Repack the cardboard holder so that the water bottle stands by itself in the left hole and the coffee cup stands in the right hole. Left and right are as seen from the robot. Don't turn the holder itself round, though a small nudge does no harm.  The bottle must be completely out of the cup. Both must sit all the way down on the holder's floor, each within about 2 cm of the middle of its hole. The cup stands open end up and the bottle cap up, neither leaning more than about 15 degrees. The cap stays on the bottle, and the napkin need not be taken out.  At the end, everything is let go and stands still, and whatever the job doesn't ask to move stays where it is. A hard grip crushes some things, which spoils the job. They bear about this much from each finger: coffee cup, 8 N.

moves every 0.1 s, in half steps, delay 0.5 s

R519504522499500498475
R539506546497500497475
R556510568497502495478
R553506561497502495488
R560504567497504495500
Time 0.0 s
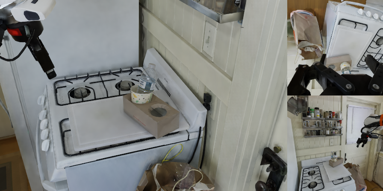C533 R435597426515595526448486584086e311544376

R566500569497506495500
R572498576499506496500
R559496562499504496500
R563498566499504496500
R566498569499506496500
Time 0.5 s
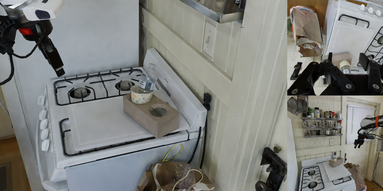C533 R440600433517595524446488584061e315542379

R570498576500506494500
R559496564499506496500
R562498567499504496500
R565498570499504496500
R574498577500506494500
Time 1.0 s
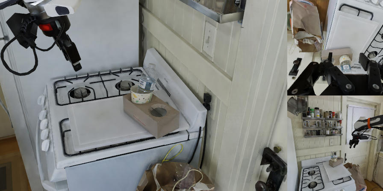C533 R451602445521595522447492584061e325540387

R561498565499506496500
R564500568499506496500
R567500571497504495500
R574498577498504493500
R563498564498504493500
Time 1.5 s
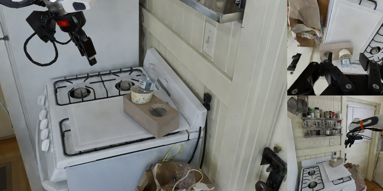C533 R459603455524595520447495585061e334540393

R564500566498506493500
R568500567498506493500
R574498575496506493500
R564496562496504493500
R567500563496504493500
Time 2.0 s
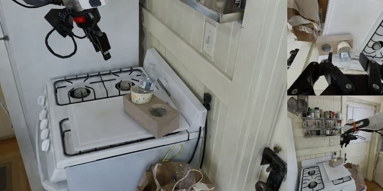C533 R469605468526595518448498585061e344542403

R571502566496506493500
R577502572494506492500
R564502560496506493500
R566508562496504493500
R567512563495504495500
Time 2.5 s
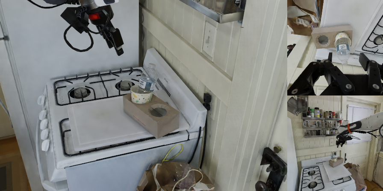C533 R478607480529594517449500586061e354546411

R571512564494506492500
R561510555493506494500
R553518546495504496500
R544520535495504496500
R539518525496504499500
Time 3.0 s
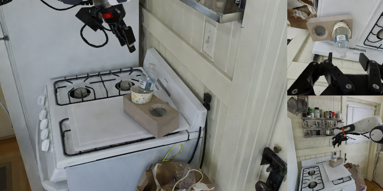C533 R488610491532593516449503586061e363552420

R532516519496504499500
R529510516
R523506513
R520504510
R519504507
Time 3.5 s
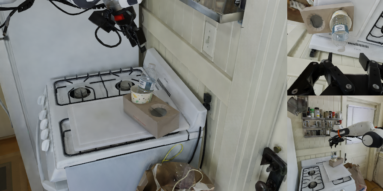C533 R496615499535593514450506586061e371559427

R519504505498506499500
R519504505
R516500502
R513496499
R509494496
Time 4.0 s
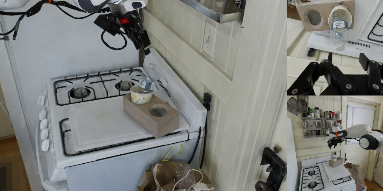C533 R499619502536592514450507586061e374564430

R507492496
R508492494
R508492494
R506494493
R505496495
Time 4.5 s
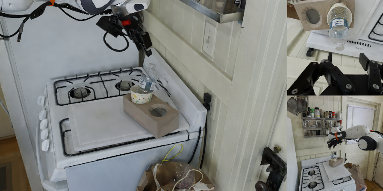C533 R501620504536592513450507587061e376566431

hold
hold
hold
hold
hold
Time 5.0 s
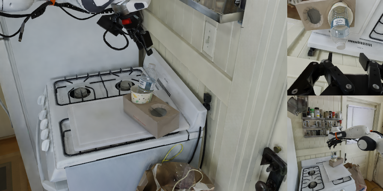C533 R502619503536592512452507587061e376566431

hold
R508526502
R515546504
R524560505
R525558507
R528548510
R525534513
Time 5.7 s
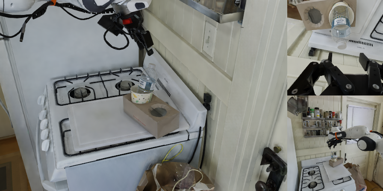C533 R502619503536592512452508588061e377567432

R521524514505498497500
R519518514505496497500
R517516515505496497500
R517514513505496495500
R517516515505496495500
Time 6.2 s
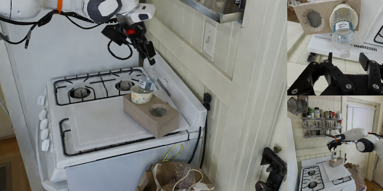C533 R505630502535593510453509588061e380571433

R515516513505496497500
R513512512505496497500
R511506512505496497500
R509500511505496497500
R509498513505496497500
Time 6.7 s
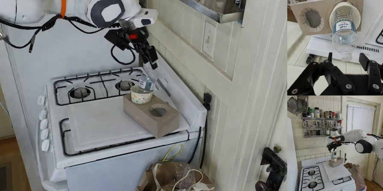C533 R506634503535593509453509588061e381573434

R507496512505496497500
R507498510505496497500
R506500510505496497500
R504502507
R501502502
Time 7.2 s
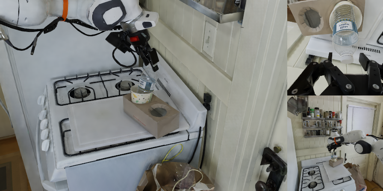C533 R507635503535593509453509588061e382574434

hold
hold
hold
R496500499
R496500499
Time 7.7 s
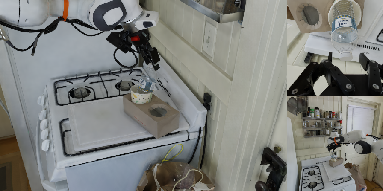C533 R509635504536593512452508587061e383575434

R496500499
R496500499
R496500499
R496500499
R496500499
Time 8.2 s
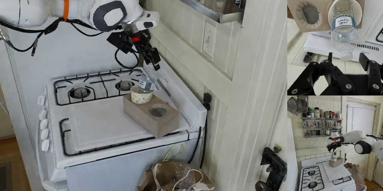C533 R509635504536592512451508587061e383575434

R496500499
R496498499
R496498499
R496498499
R496498499
R496498499
R496498499
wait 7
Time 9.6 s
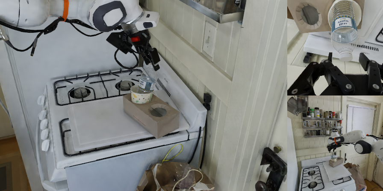C533 R508635504536593512451507587061e382574434

R502498499500502500460
R502498499500502500460
R502498499500502500460
R502498499500502500460
R502498499500502500461
R502500499500502500471
R502500499500502500471
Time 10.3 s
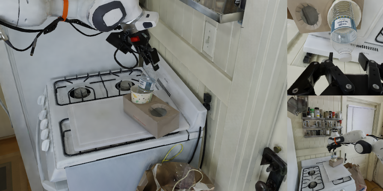C533 R508635504536593512451507587053e382574434

R502500501500502500471
hold
hold
hold
hold
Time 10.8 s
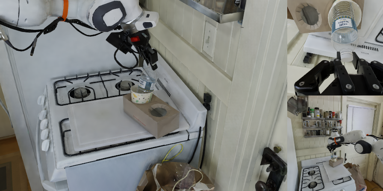C533 R508635504536593512451507587028e382574434

R495470496504500493490
R488442490510500488490
R479412486515500483490
R469392479518500482490
R459378476518498480490
R455374475518498480490
R453374476518498482490
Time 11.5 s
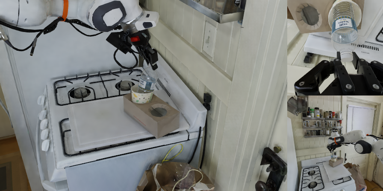C533 R509634504538592513452507587028e381572433

R452376478518498482490
R434400492515498483490
R417424506512498487490
R411450514509498490490
R403472520506498493490
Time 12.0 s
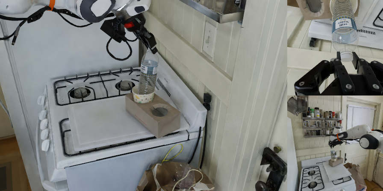C533 R507615502548585522453504588028e373562428

R400486522504498493490
R398492521502498492490
R423492514500498494490
R423496514502498494490
R421496515502498494490
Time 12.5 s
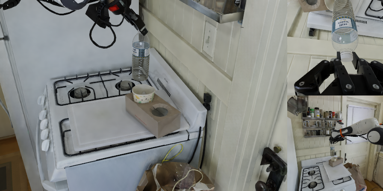C533 R497599503554579529453500588028e362552421

R414500519502498492490
R417522520502498492490
R424544518502498492490
R436558513502498494490
R457572506502496494490
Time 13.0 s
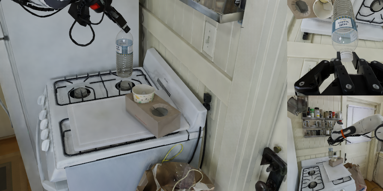C533 R482599508555578530453499588028e353547417

R472576503502496494490
R485578500502496494490
R494552500502496494490
R501550504502496494490
R504546509502496494490
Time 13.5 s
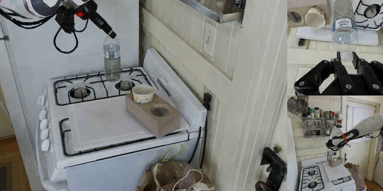C533 R469610513556577530454500589028e348545415

R505546512502496494490
R505544512502496494490
R505536512502496494490
R505526512502496494490
R504516514502496494490
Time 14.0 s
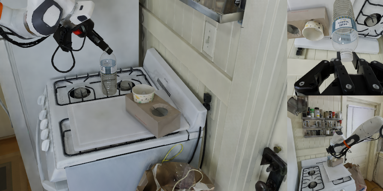C533 R466623511556578530454499589028e349545416

R503510513502496494490
R503508513502496494490
R503508513502496494490
R503508513502496494490
R503506513502496494490
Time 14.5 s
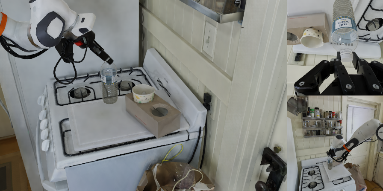C533 R467633511556578530454499589028e352546418

R503502513502496494490
R503496513502496494490
R503492513502496494490
R503490513502496494490
R503490513502496494490
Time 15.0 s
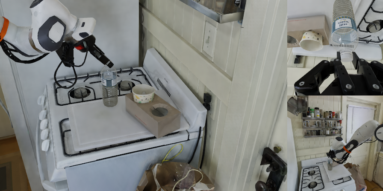C533 R466636511556577529454499589028e352547420

R503490513502496494490
R503492511501496496490
R502494507
R503496503
R503498503
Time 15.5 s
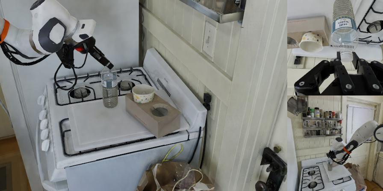C533 R466637511556577529454500589028e353548420

R504498501
hold
R504506501
R504514501
R504514501501498498520
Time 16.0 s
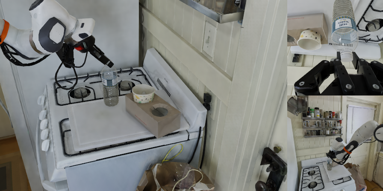C533 R466636512557576531453500588028e353548420

R504510501500500500520
R502506499500500500520
R501504496500502500514
R500508494
R498510493
R497510495
R495510496
R495510496
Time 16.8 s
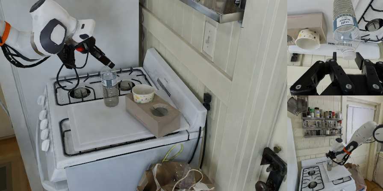C533 R467637513558575532452500588046e353548421

R495508496
R497504497
R497502497
R491474495
R488448492
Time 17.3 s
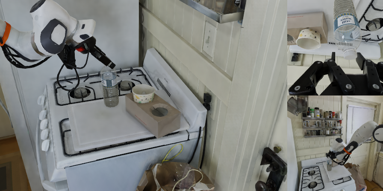C533 R467637513558575532452500588049e354548421

R489422487499500504500
R489402480496500505500
R518418472490498512500
R547440466487496517500
R566466467486496519500
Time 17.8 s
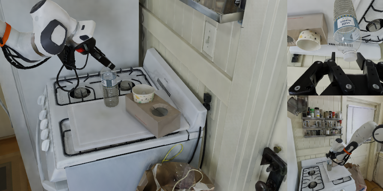C533 R467638513558575531453500588049e353548421

R581484471486494521500
R589498479487494523500
R593504487487494523500
R598512492487494523500
R599518495487492523500
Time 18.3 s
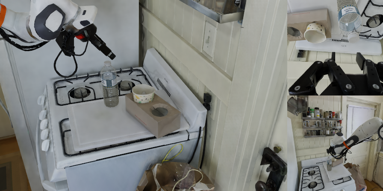C533 R470625508554579528455499589049e351546417

R596522498489492524500
R587542502492492521500
R577556505495492519500
R564564508497492518500
R546550513498492514500
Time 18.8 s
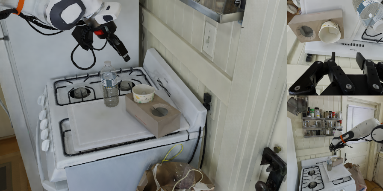C533 R485624499542588520456501590049e360551421

R531542515502490509500
R518536518504490507500
R508532517505490505500
R506528514505492505500
R509522513505492504500
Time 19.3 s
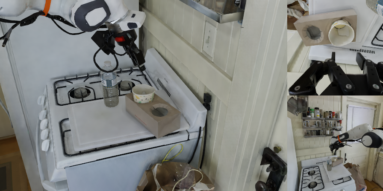C533 R497633496534593514456503590049e372560427

R509518513508492502500
R511516513508492502500
R509516513508492502500
R509518513508492502500
R509516513508492502500
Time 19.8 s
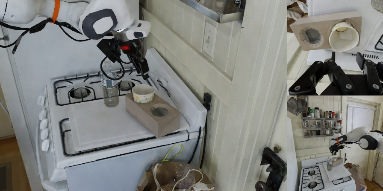C533 R499641496531594512456503590049e376565429

R507510512508492502500
R507504512508492502500
R507500512508492500500
R507498512508492500500
R505498512508492500500
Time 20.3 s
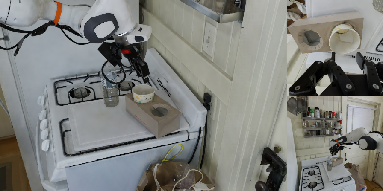C533 R499644497531594512456503590049e377566430

R504500507506494502500
R505500505
R503500505
R503500505
R503500505
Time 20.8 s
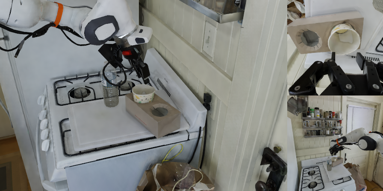C533 R500645497530594514454501589049e377566430

hold
hold
hold
hold
hold
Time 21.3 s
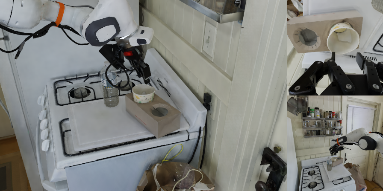C533 R500645498529594517452499588049e378566429

hold
R497520495
R498542493
R498544493
R496552493
R494550492
R493538494
R491536493
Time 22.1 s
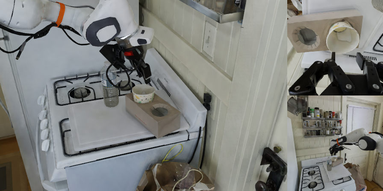C533 R501647498529594517452499588049e379568430

R491534493
R491530495
R491530495
R491530495
R491524495
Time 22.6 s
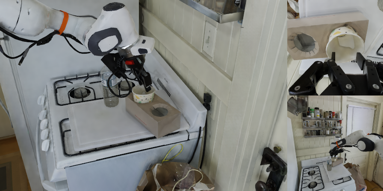C533 R501656498529594516453500588049e381570431

R489522495
R488522497
R488520497
R489522495
R487522494
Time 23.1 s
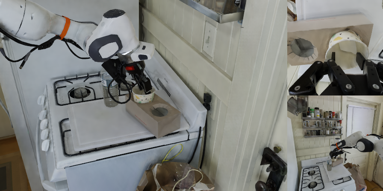C533 R501661498529594516453500588049e381571432

R487522494
R487520494
R487520494
R487520494
R487520494
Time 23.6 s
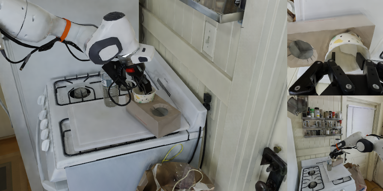C533 R502662498530594516453500588049e382572432

R487518494
R487516494
R487516494
R487514494
R487514494
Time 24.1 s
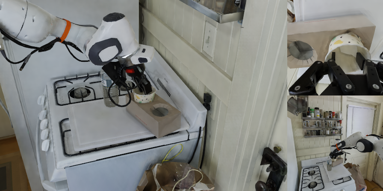C533 R502663498530594517453500588048e382572432

R487512494
R487510494
R487510494
R500500500500500500500
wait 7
R500466500
R500432500
R500400500
R497374497
R494362492
R493360490
R507382467
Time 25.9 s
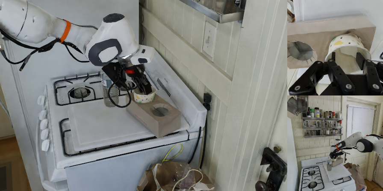C533 R502662498531594517453500588048e382571432

R522406444
R528434437
R537460427
R541476428
R540482432
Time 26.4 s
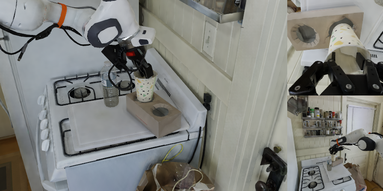C533 R503643499531593519453498588048e380568429

R534486447
R530496461
R522504473
R518508480
R517508484
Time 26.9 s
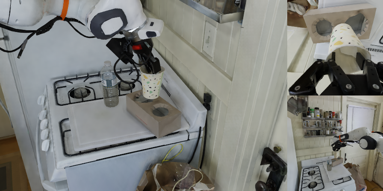C533 R509635487531593517453499588048e381567425

R516504488
R515498490
R515496490
R515494492500500500500
R517496490
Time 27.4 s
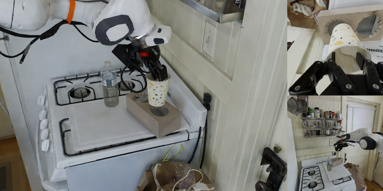C533 R514637479531594517453499588048e384568423

R514494494
R513490497
R510486501
R509484505
R507482504
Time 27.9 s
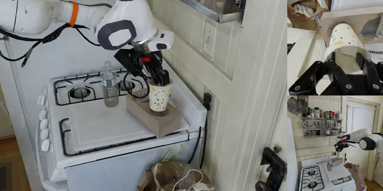C533 R516640477530594516453499588048e385570423

R507484504
R505486504
R502492501
hold
hold
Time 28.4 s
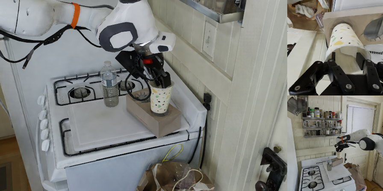C533 R517641476530594517453499588048e386570423

R499502498
hold
hold
hold
hold
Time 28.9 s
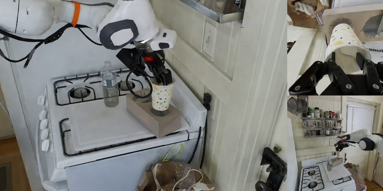C533 R517639477530594517453499588048e386571423

R496520499501500498500
R496542499503500497500
R496570499
R496584499504500495500
R496570499
R494560500
R493546502
R493538504
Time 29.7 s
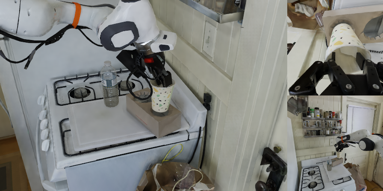C533 R517642476530594517453499588048e387571423

R492534506
R492530506
R494526507
R495522505
R495522505
